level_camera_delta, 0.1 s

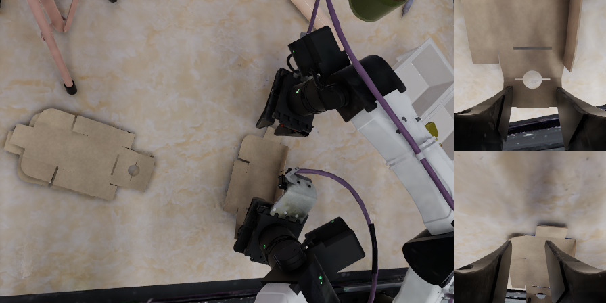R 252 666 95, -14 99 2, 94 14 -31, 40. L 211 648 -118, 7 96 28, 96 2 -29, 52. Camera 703, 24 97 6, 97 -24 0

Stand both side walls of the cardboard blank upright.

R514483494485499488536 L495519496476501507489
